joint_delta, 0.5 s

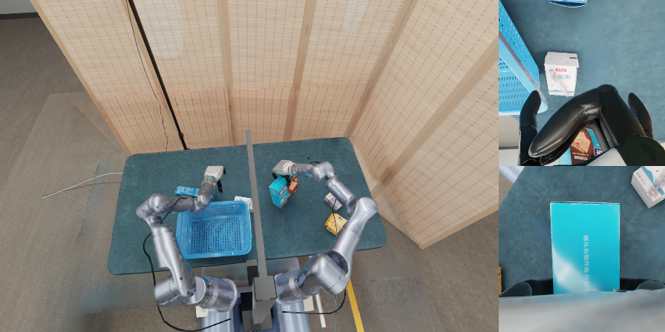R joints 51 -77 67 -69 93 44 -200, 496 -190 173, -39 3 -92, 70 66 -27, 49, tips -20 92 119, -34 133 136, -35 78 86, -46 79 69, -62 78 62. L joints -79 -73 -13 -86 -9 39 50, 531 115 153, -9 -50 -86, 99 -16 -2, 99, tips 27 72 135, 37 157 132, 37 79 83, 48 81 66, 63 81 57. Camera -137 18 1277, 56 -3 -83, -7 -100 -1

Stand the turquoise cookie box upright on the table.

R392433590457608512244451t500499501i500500500 L503554500458499488500500t500500500
